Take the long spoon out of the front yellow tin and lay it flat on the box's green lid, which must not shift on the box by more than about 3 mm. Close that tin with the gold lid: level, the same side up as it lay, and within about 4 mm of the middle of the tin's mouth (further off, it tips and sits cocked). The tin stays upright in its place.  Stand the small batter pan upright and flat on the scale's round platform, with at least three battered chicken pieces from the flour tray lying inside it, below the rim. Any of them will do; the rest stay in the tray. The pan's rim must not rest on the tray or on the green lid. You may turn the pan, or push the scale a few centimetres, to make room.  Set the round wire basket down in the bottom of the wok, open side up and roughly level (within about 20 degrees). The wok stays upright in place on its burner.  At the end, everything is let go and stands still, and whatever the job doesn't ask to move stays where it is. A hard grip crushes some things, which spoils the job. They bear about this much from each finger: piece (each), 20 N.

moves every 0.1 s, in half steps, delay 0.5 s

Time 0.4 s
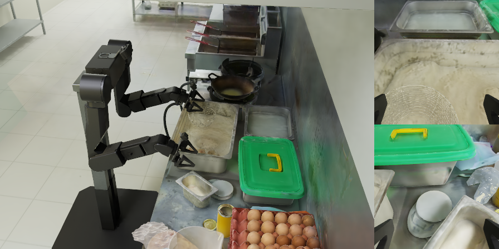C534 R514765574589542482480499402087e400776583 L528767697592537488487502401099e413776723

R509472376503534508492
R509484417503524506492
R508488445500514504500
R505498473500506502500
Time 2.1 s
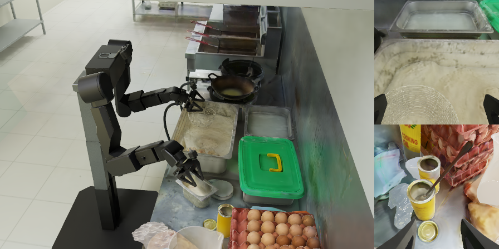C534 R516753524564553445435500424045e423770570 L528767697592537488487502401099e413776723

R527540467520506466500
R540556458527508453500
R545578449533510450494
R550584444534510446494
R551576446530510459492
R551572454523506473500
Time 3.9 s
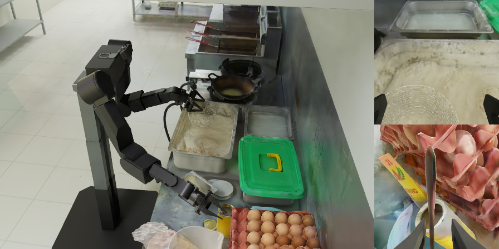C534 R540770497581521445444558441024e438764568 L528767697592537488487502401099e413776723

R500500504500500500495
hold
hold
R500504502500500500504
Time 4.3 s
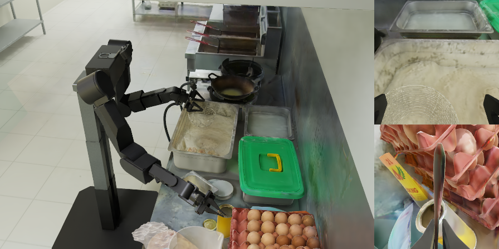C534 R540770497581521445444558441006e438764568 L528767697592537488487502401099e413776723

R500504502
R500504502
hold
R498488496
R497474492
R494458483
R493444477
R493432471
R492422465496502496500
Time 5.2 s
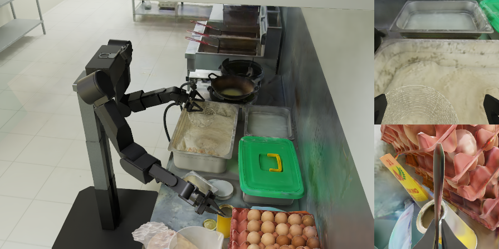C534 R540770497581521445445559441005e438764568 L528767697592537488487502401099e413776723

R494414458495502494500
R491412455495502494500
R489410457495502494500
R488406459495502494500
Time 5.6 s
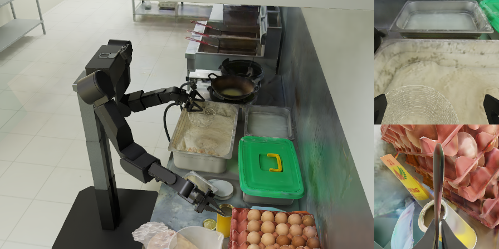C534 R539767496581524446444558441005e438764568 L528767697592537488487502401099e413776723

R496406478500502496500
R503406494504502498500
R526440537512502499500
R542476574520502502500
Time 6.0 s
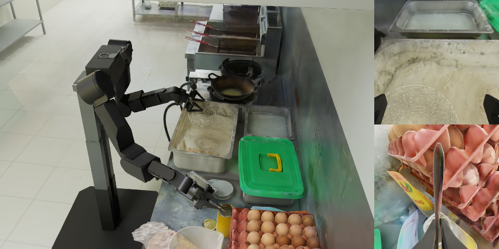C534 R538756491581524447444558441005e440761564 L528767697592537488487502401099e413776723

R563514620531498505500
R573526635535498506500
R570516629535498506500
R567506621533498507500
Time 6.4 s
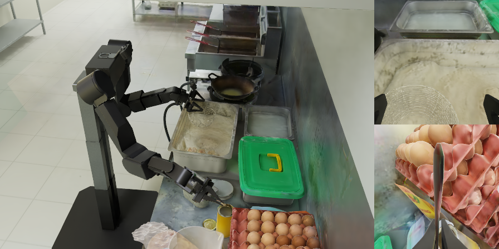C534 R537744488580527446442561445005e443759562 L528767697592537488487502401099e413776723

R565510620533500507500
R568520623535500508500
R570530629537498510500
R570532631537496510500
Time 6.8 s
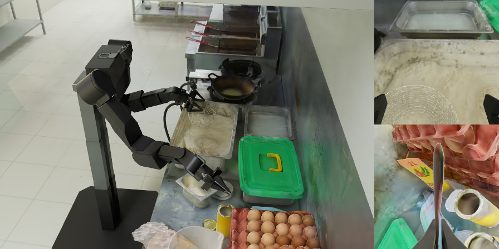C534 R546750509577544454438568462005e454758574 L528767697592537488487502401099e413776723

R568530625537498510500
R566534626539500510500
R560538612537498508500e537458528
R553544599531496509500e530464515
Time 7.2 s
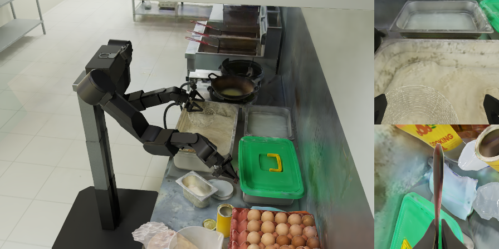C534 R558755532573559466433572481005e465753588 L528767697592537488487502401099e413776723

R532550557515498508500
R524546538513498505500
R519548526508498503500
R518550518506498501500
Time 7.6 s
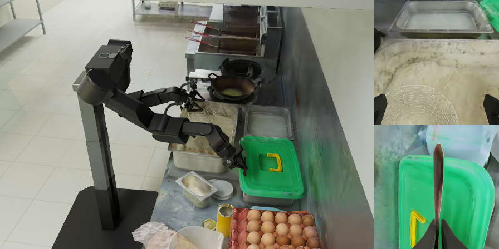C534 R570761556570570482429571500005e474745599 L528767697592537488487502401099e413776723

R513540507
R508532495e499498472
R504508485502502500514e501498472
R500498478496500502505
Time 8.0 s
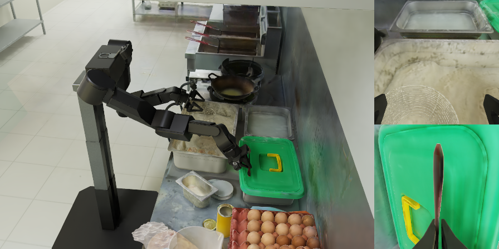C534 R576771567567574490426567507005e477742600 L528767697592537488487502401099e413776723

R499494486496500500509
R499496488
R499494488
R497498488
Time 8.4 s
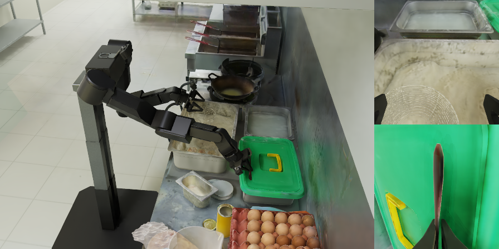C534 R578778571567574494426567510006e477742599 L528767697592537488487502401099e413776723

R497500490
R499500490
R499498490
R499500490
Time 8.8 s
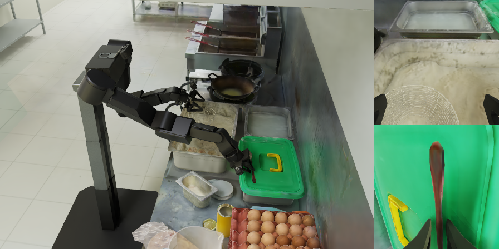C534 R579778570567574494426567508015e477741598 L528767697592537488487502401099e413776723

R499498490
R499498492
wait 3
R490482501
R478468504
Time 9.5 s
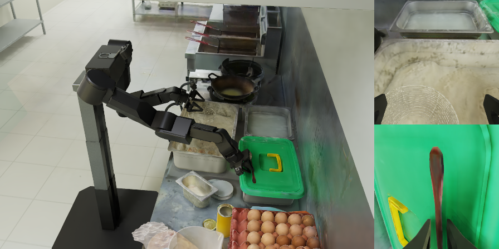C534 R578778569567574493426567509016e477741597 L528767697592537488487502401099e413776723

R452450503490496503507
R425456516485490510507
R405484516470478519512
R396506509459468529509e435562435
R393522499452464535513e429554401
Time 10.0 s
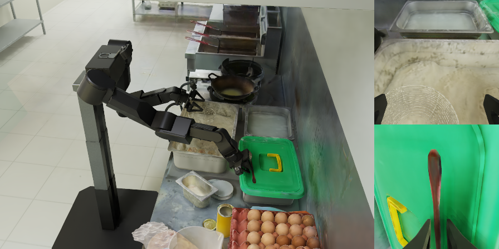C534 R577776568566575493425566509016e477742597 L528767697592537488487502401099e413776723

R387526478444466536509
R393524493452464535512
R396524509453460535508
R404524506457464533511
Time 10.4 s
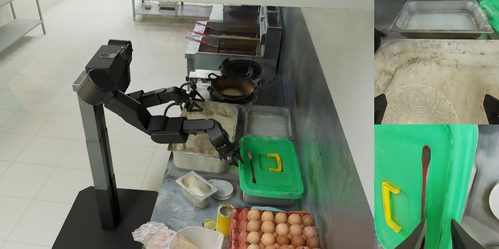C534 R562769571557582491418556491027e470749596 L528767697592537488487502401099e413776723

R404538528479474530507e415580662
R432536542496484519506
R455518509495494509500
R476504482
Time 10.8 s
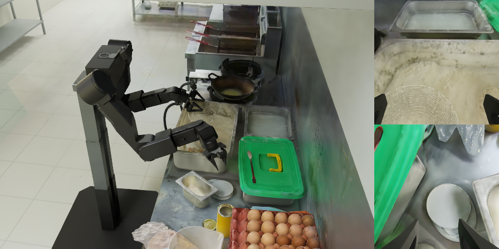C534 R541771568538588470414521453042e457757582 L528767697592537488487502401099e413776723

R485506494
R490512501
R490512501
R490512501
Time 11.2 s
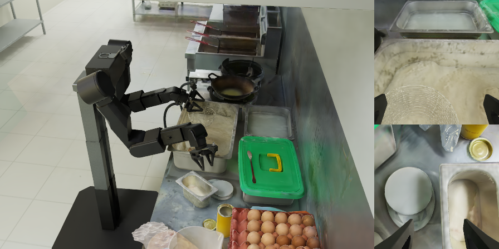C534 R527776572529586459424495436051e445768599 L528767697592537488487502401099e413776723

R490512501
R492510501
R496506500
hold
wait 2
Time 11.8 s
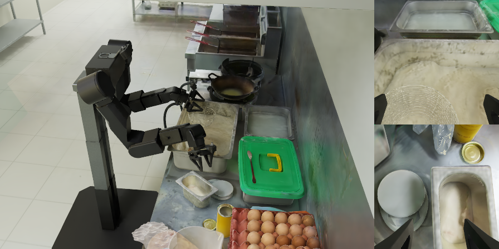C534 R525775570528586457423493436051e444769599 L528767697592537488487502401099e413776723

R500518502498498496500
R500536502493498493500
R497572506489498493500
R500592514487498491500
R498598518494498499500
R496588519
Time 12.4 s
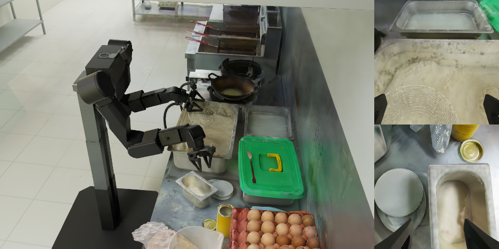C534 R525776569528585456423493437051e442770600 L528767697592537488487502401099e413776723

R501558510e495502474
R501542508e500500464
R502522498492496505500
R499512494
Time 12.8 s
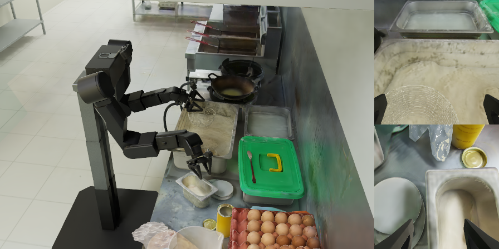C534 R525787568536578449422495438051e437772601 L528767697592537488487502401099e413776723

R500506502498498502486
R500504500498498502486e503498470
R500504500498498502477e502496464
R501502492494496503486
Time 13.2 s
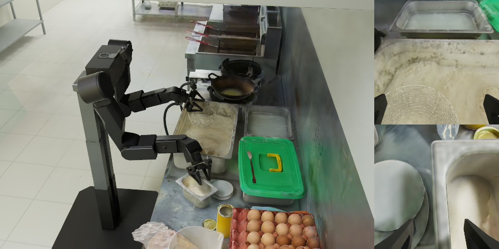C534 R525797570536579450422496437051e435773600 L528767697592537488487502401099e413776723

R500502496498500500482
R500502502500500500490
R498502504502500500484e503496475
R498502504502500500487e505496473
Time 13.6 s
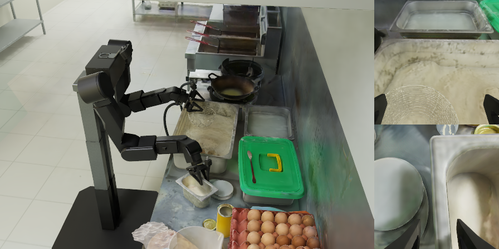C534 R525798571536579450422495437033e435773598 L528767697592537488487502401099e413776723

R502502502500498502488
R500502502500500500488
R500502504
hold
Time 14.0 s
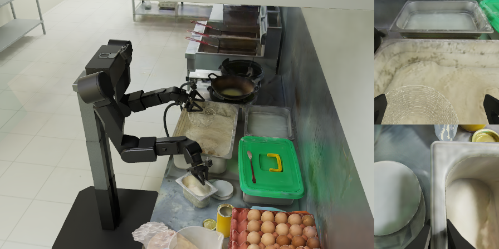C534 R525798569536578449423494437013e435772595 L528767697592537488487502401099e413776723

R500502504
R500504502
hold
hold
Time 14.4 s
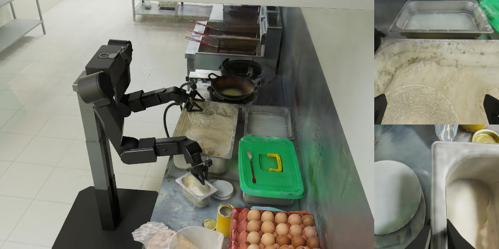C534 R525798570536578449423494436013e435772592 L528767697592537488487502401099e413776723

hold
R500484502
R500466500
R502436498500496500490
R508408497498492496490
R513406489495470487490
R519418486494450483490
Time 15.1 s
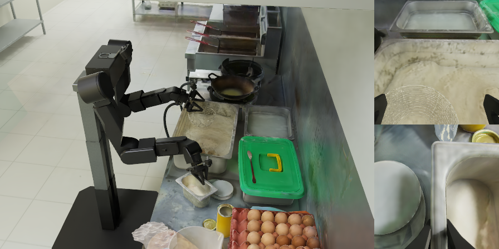C534 R525798570536578449423494436013e435772591 L528767697592537488487502401099e413776723

R502442484492442485490
R495460487493438487490
R497460494493434489490
R503452494495434487490
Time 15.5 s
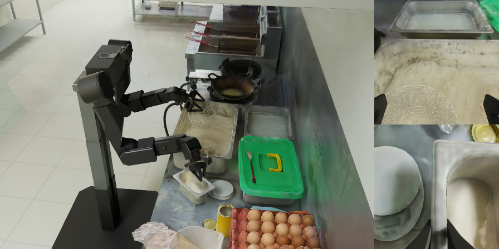C534 R523793573533583455428492431013e434772588 L528767697592537488487502401099e413776723

R507448491494434485490
R503454492493434487490
R501462492493434491490
R501466494495434492490
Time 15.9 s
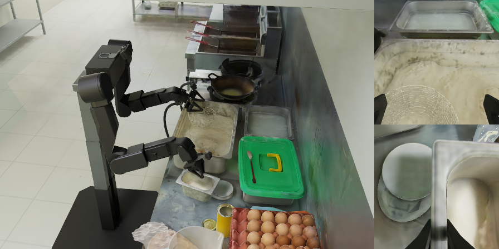C534 R522790574551583476465495407013e425770572 L528767697592537488487502401099e413776723

R509470489495436492490
R519462488495436488490
R531462487495436490490
R535466488497436492490
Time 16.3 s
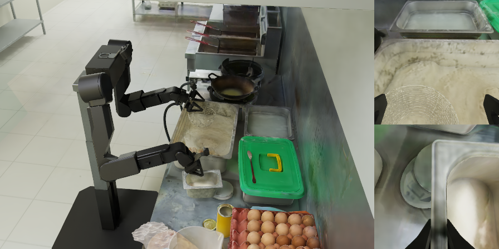C534 R521788576558581506514497401013e419762554 L528767697592537488487502401099e413776723

R561464483499438490490
R573466484499438492490
R578478481495454494490
R577480490500468496490
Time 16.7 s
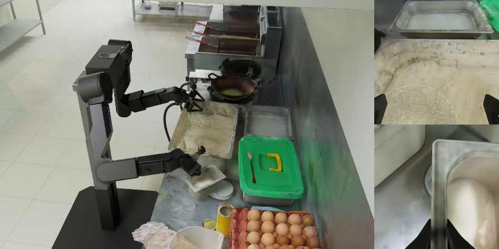C534 R518788579548581535561498421013e422750540 L528767697592537488487502401099e413776723

R553492504502480496490
R539496506504490496490
R521504504501494494490
R516506500
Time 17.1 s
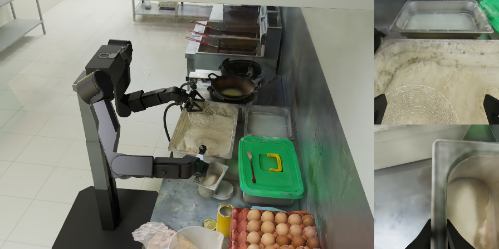C534 R523788577527580553591496459013e439738536 L528767697592537488487502401099e413776723

R510506503e512480495
R506504503e512478495
R498504496
R499502494
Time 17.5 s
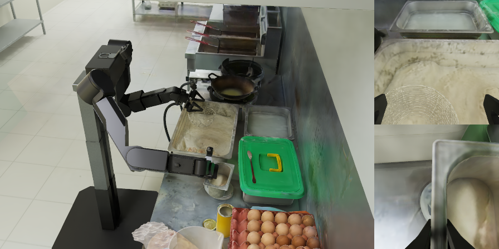C534 R531789577521579558596495471013e453732540 L528767697592537488487502401099e413776723

R499502494496500500520
R499502494496500500520
R500500496498500500538e505482491
R504496498500500498523e505480491
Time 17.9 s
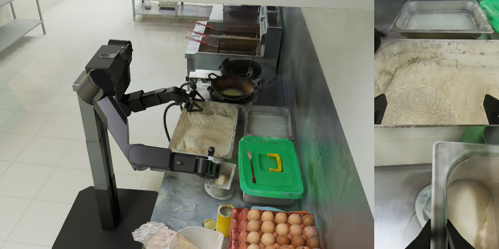C534 R533789578523578559596494471013e455729540 L528767697592537488487502401099e413776723

R503494492496498498513
R512486497
R508490503
R504494504
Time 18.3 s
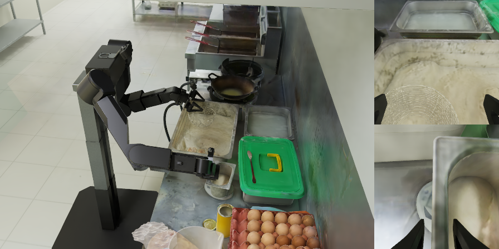C534 R532791578522579558596495471034e455729540 L528767697592537488487502401099e413776723

hold
hold
hold
hold
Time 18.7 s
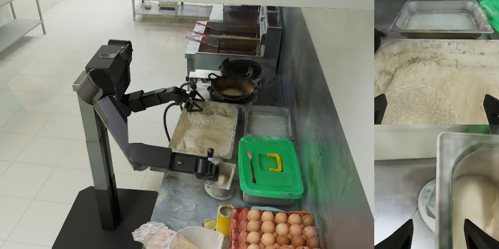C534 R532791577521579557596495472052e455727539 L528767697592537488487502401099e413776723

hold
hold
hold
R500484500
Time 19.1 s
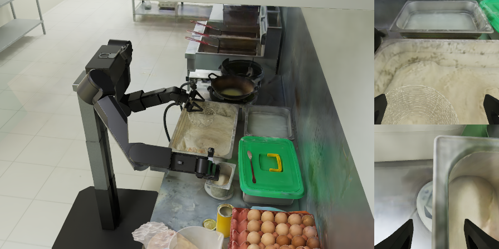C534 R532791577522579557596494472052e456727539 L528767697592537488487502401099e413776723

R500468500
R504448500
R506432499
R504430518498508498500
R500438536494516503500e478494482
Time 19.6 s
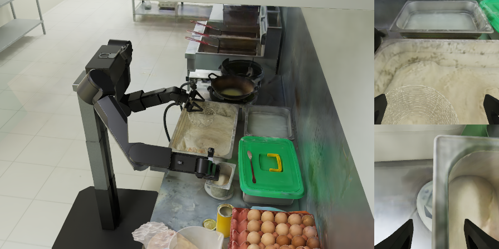C534 R532790577522579557596495471052e455727539 L528767697592537488487502401099e413776723

R483470584489528509500e473520493
R460508615482538520500
R442518657486536522500
R449510677488536519500
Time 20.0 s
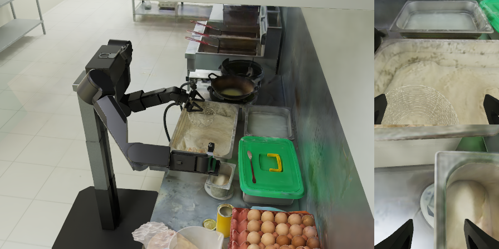C534 R532781577521580556595496469052e454725537 L528767697592537488487502401099e413776723

R458500686490536517500
R461504677490538517500
R463532645492532515505e553544597
R466554618495524513505e543526582
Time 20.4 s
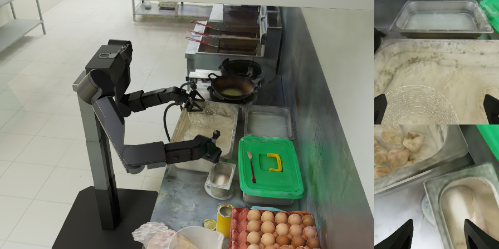C534 R533774587530588537580498440052e451728537 L528767697592537488487502401099e413776723

R479556551491512509500
R498538520
R502526504
R498518500e504494500
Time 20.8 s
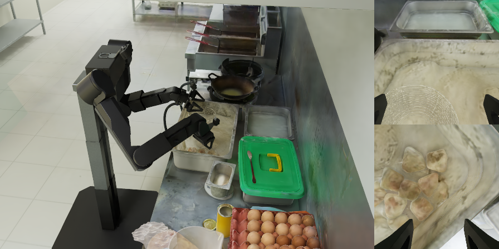C534 R528774616527595518555501417052e458741552 L528767697592537488487502401099e413776723

R496512502e506494497
R496508500
R504500496
hold
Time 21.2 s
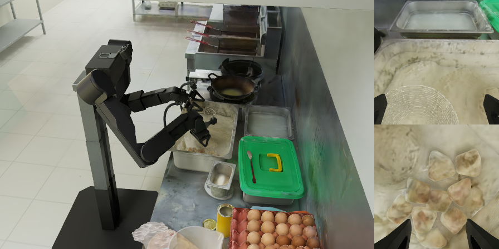C534 R525781627524596514548501412056e462743561 L528767697592537488487502401099e413776723

hold
R506504501500490500500
R510508503498482500500
R523516504496464502500
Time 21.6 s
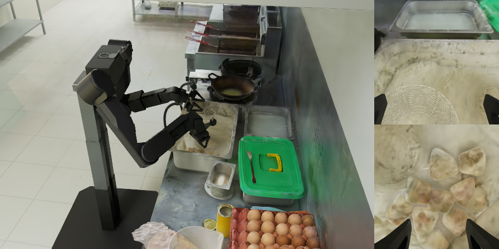C534 R524783627523596514549501413056e463743561 L528767697592537488487502401099e413776723

R529524507494448505500e548438495
R538530502492442505500e559428506
R546532493488438501500
R542538499490440505500
R538540516493438507500
R536544520494448505500
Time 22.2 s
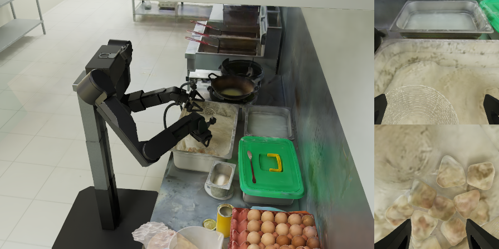C534 R526785631520596519567501426056e466739561 L528767697592537488487502401099e413776723

R537554506490462503500
R517564494492482505500
R507564493494500503500
R498548496
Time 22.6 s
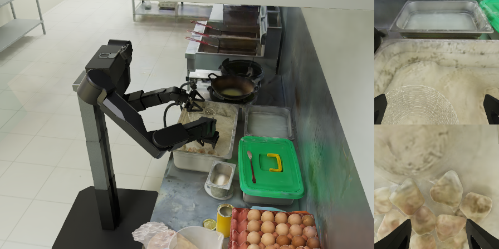C534 R533790631509597523594499466056e477727565 L528767697592537488487502401099e413776723

R490542501
R483534512
R481526514498498504500
R479524514499496506500
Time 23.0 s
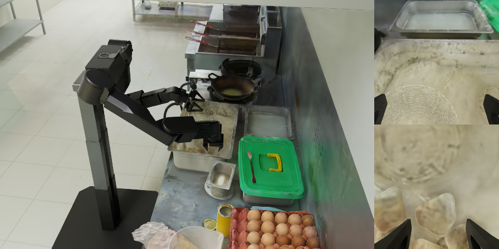C534 R539799633503597522599499490056e485721578 L528767697592537488487502401099e413776723

R479524514499496506500
R481522512498498504496
R483520512
R481518512500498502495
